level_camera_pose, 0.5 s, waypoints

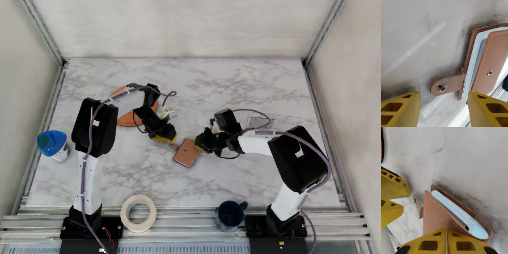R 32 912 456, -69 69 19, 67 72 -19, 0. L -72 919 475, 54 76 -36, 70 -64 -31, 40. Camera 944, 1 86 51, 100 -1 0
R508728364431569519567572481000 L482730369554576464570436469040

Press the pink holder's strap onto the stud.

R510731362434573517569568478000 L482729368549582469571442459039
